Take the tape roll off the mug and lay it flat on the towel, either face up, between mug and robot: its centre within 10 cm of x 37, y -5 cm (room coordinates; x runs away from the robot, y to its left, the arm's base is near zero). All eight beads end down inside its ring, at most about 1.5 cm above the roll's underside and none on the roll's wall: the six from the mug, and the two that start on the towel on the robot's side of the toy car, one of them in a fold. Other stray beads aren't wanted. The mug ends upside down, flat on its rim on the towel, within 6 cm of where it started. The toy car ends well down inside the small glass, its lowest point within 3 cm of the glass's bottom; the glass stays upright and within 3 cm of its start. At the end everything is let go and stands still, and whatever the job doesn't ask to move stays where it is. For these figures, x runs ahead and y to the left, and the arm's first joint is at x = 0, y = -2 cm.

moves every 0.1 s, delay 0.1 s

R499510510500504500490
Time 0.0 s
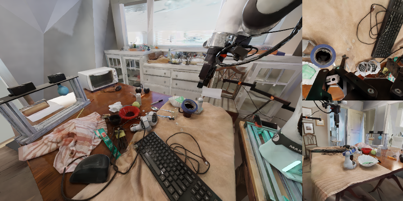C531 R564551364479597490435478428088e676459308

R498520521500508499490
R497530532500514499477
R496535539501518499486
R496531535501517499487
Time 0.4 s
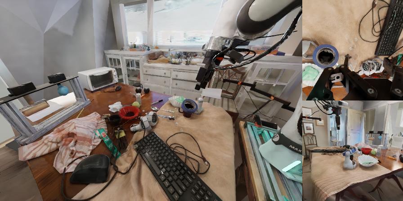C531 R563556369479597491429478433072e672458310

R496531535501519499486
R496530535501521499489
R497522527501517499491
R497524529501518499489
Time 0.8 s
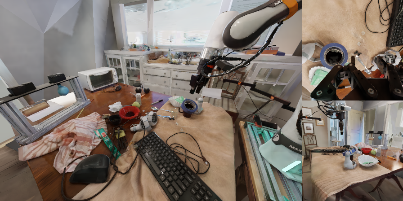C531 R562565379479598495418479447052e664456314

R496526532501520499488
R496520526502516499490
R495523527502516498500
R494523527502516498500
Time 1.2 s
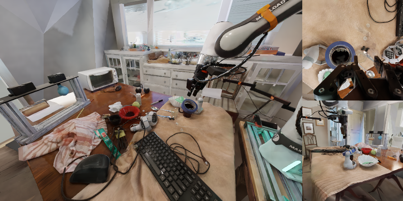C531 R562572386479598499410480462040e657455318

R493523528502516498500
R494517523501512499500
R494515520501509499500
R493513517501507500500
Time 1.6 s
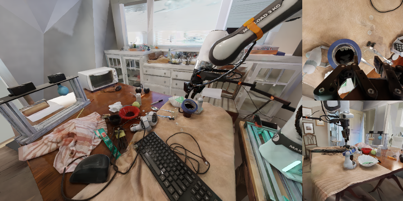C531 R562579391480598502405482474040e650455323

R493512516501507500500
R493512514501506500500
R494510512501505500500
R494509512501505500500
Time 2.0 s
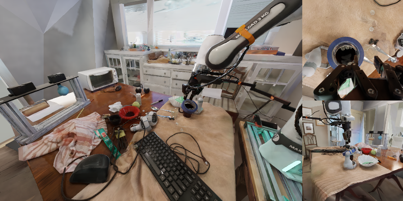C531 R561582394481598503404482479040e647455326

R494506510501504500500
R495505510502504500500
R495505510502503500500
R495504509502503500500
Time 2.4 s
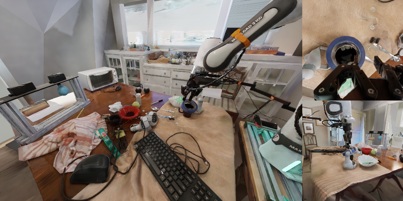C531 R561585395481598504403482483040e644455328

R496503509
R496501508
R497500508
R497499507
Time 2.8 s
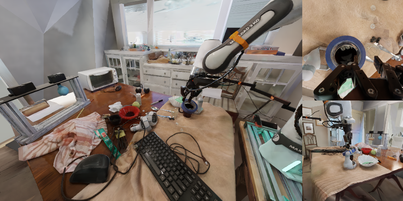C531 R560587396481598504403482484040e643456329

R497498507
R497498506
R497498506
R497499505
R498500504
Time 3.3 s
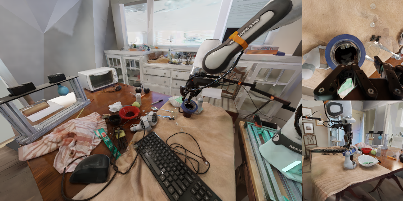C531 R560586397481598505403482485040e643456329

R499500502
hold
hold
hold
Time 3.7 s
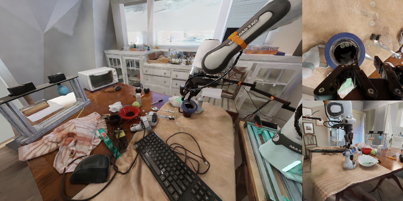C531 R559587398481598506403482485040e642456330

hold
R500505502499506499500
R499511505499512499500
R498517507499517498500
R496521508499519498500
R496523507499515499500
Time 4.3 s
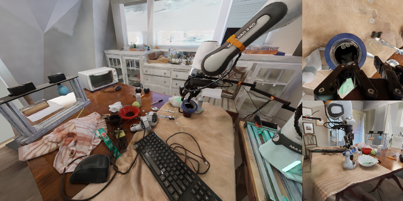C531 R559589399483598507401483497040e640456331

R495523505499509499500
R497521504499505500500
R497519503
R498513502500501500460
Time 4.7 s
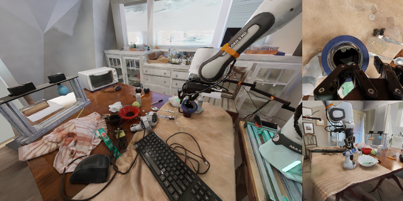C531 R559595400485598508401484507040e635458335

R498507501500501500460
R499502501500500500463
R499499501500500500473
R500499500500500500483
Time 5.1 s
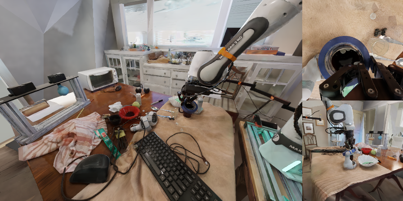C531 R558598400485599509401484507018e633459337

R500499500500500500483
R500499500500500500483
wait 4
R502488498
R503478495
R506465490494500497490
R508454484488500494490
R508447483483500492490
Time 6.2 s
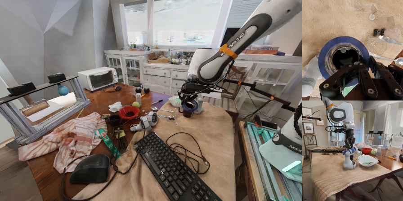C531 R558594400487599506401487508017e635458336

R506444484481500491490
R504460489486500494490
R502477493491499498490
R501493493494499500490
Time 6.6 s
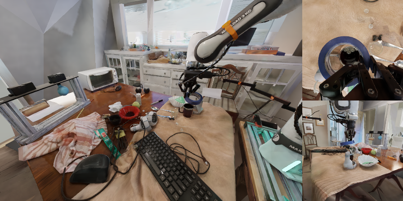C531 R560581397496600493401496510017e640456332

R502500492495499500490
R502501492496499500490
R501500493496499501490
R500500495497499501490
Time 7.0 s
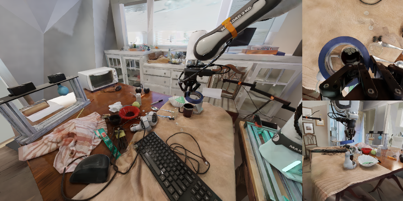C531 R560579396497599491401497510017e640456331

R500500497
hold
hold
hold
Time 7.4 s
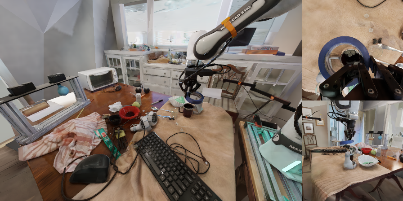C531 R560579395496599488401497510017e640456332

hold
R510497489499498500490
R521495479498496499490
R523494476498496500490
R530497470498496500490
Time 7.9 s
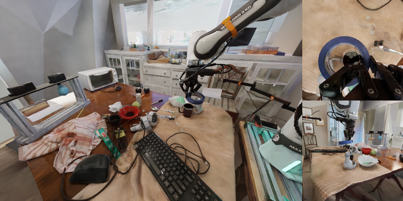C531 R562579393497599486400498507017e641456331

R535501465498494500490
R539505460498493500490
R533505466498494500490
R528516471498494500490
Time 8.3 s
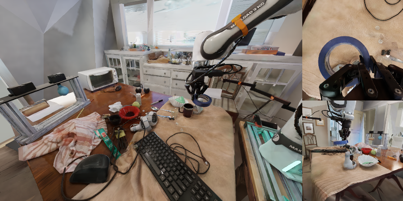C531 R569580387499599483400500502017e646455327

R523526475498494500490
R520537478497493500490
R515533484498495501490
R508539491499496501490
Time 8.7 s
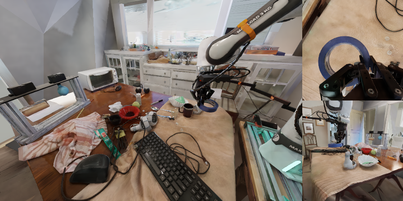C531 R577586378502598478400501494017e648455325

R503544496500496501490
R500550499500496500490
R500544499500497500490
R498544501
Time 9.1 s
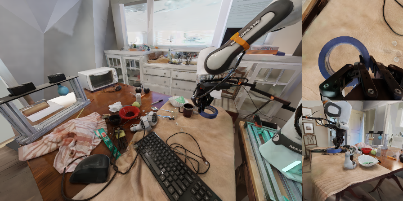C531 R579597376503597476400500490017e643456330

R497540503
R496536504
R496531504
R496526505
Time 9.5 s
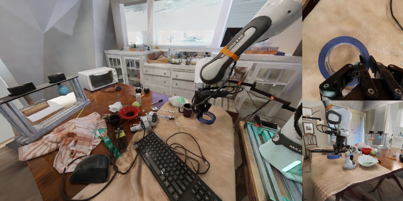C531 R579608376503597475401501489017e635458336

R495521505
R495518504
R495515504
R495513503
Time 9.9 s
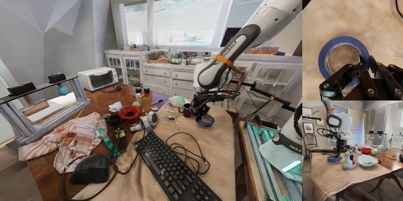C531 R578613377503597475401501489017e631460340

R496512503
R496512502
R496512502
R496510502502499501515
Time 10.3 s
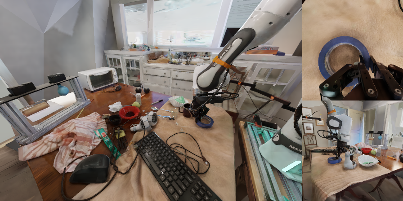C531 R578616377503597475401501489017e629461342

R497507501502499501515
R497505501502500501515
R497505501502500500507
R497505501
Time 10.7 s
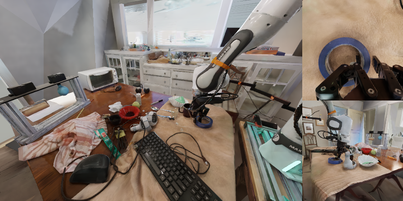C531 R578617377503597475401500489032e628462342

R497505501
R498504500
R499503500
hold
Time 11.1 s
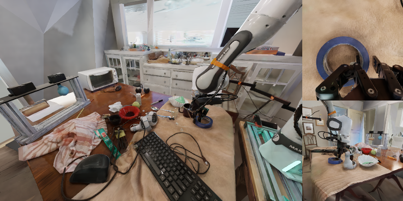C531 R577618378503597476401500488032e627462343

hold
hold
hold
hold
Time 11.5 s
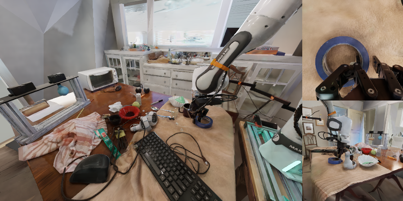C531 R577618378503597476401500488032e626462343

hold
hold
R502487502
R504475504
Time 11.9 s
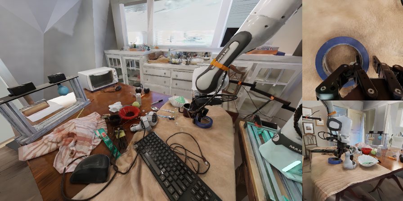C531 R577618378503597476401501489032e627462342

R496460504501506501500
R488447504501512502500
R478448502501518502500
R471455500502521502500
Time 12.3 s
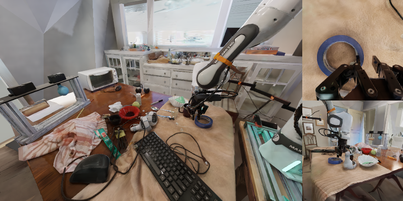C531 R574610380500598478400500496032e631460339

R466469498501523502500
R463481496501525502500
R461492495500526503500
R459500497501526503500
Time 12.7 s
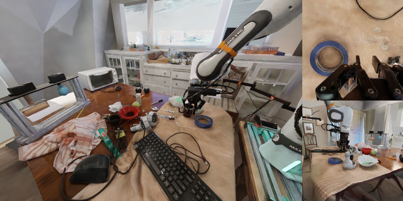C531 R564601380494598483402497520032e634458335

R460509499501525503500
R463515500501523503500
R469517501500519502500
R476519502500515502500
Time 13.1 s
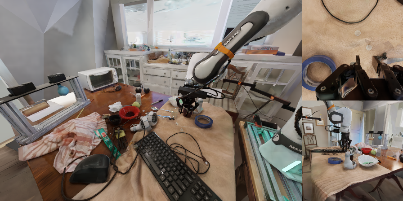C531 R553602379487598488410493543032e631459335

R481518502500512501500
R484516502499509501500
R486514502499507501500
R488512502499506501500
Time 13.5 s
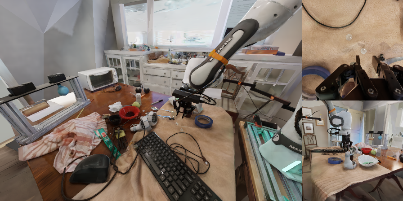C531 R548606379485598490416492553032e625461337

R489510502499506501500
R491508501499504501500
R491507501499504501500
R492507501500504501500
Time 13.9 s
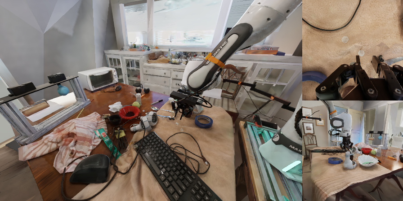C531 R546609379484598491418492556032e623462339

R493506500500503501500
R494506500
R495505500
R496503501
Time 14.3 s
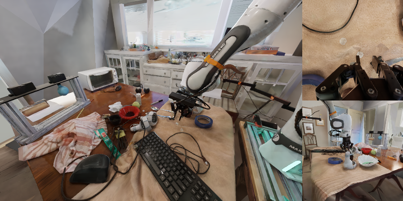C531 R545610379483598492419491558032e621463339

R496502501
R496502501
R497502501
R497502500
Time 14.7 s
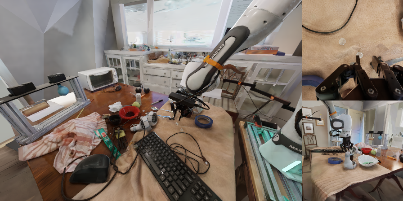C531 R544610379483598492420491559032e621463340

R498502500
hold
hold
hold
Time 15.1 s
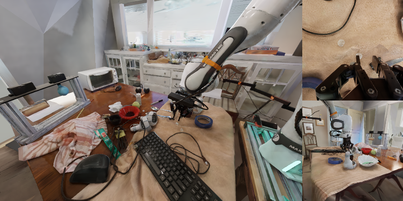C531 R544611379483598492420491560032e620464340

hold
hold
R502508499
R503515498
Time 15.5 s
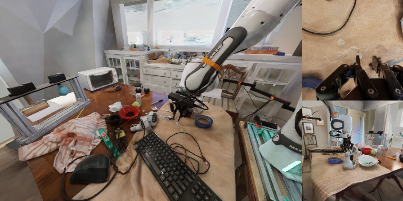C531 R543611379483598492420491559032e620464340

R504520497
R504521497
R504515498
R504512499
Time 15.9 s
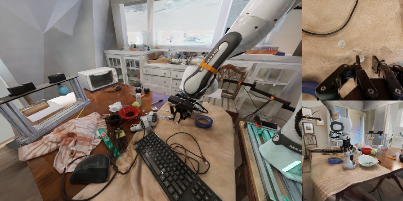C531 R544615378482598492420491559032e617466341

R503509500
R503509501
R502507501
R503507502
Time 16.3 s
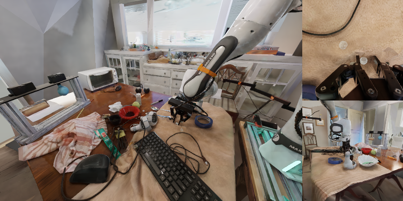C531 R544619378483598492420491559032e615467343

R503508502
R503510501
R503510501
R503510500
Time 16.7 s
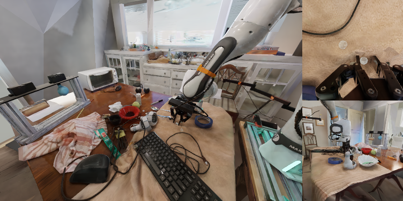C531 R544619378482598492420490559032e615467343

R503509500499501499490
R503509500499501499490
R503509499499501499493
R504509498
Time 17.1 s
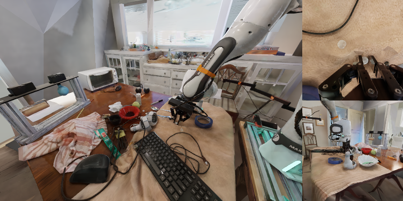C531 R544619379482598493420489559022e614468343

R504509498
R504509498
R504509498
R504509498
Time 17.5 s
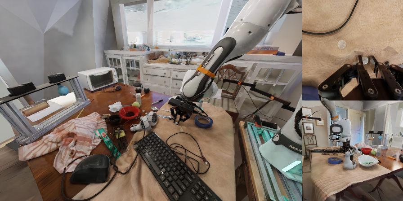C531 R544620379482598492420490559023e615468344

R504509498
R504509498
R504509498499500498478
R504509498499500498478
R504509498499500498480
R504509497498500498485
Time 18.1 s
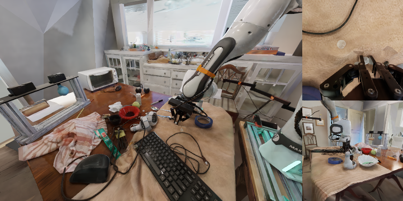C531 R544620379481598493420489560016e614468344

R504509497498500498485
R504509497498500498485
R504509497
R504509497
R505509497
R505509497
R505509497
R505509497
R504509497
R504509497
R505509497
R505509497
R504509497
R505509497
R504509497
R505509497
R504509497
R504509497
R505509497
R507499498
R510489499
R521473500498495496490
R532458502497490494490
R542448503496484492490
R549444502496481491490
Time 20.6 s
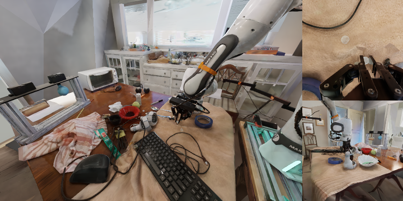C531 R546618379484598490418492556016e616466343

R554451499496478490490
R558460498496477490490
R561472497496476489490
R563480497496476489490
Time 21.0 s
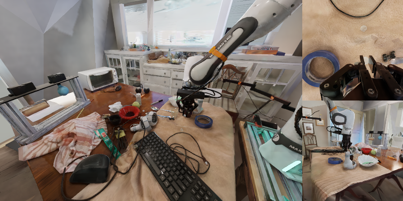C531 R557605381496599484408502538016e628461338

R563492496496477489490
R562500496497478490490
R552502495498483492490
R547510494498487493490
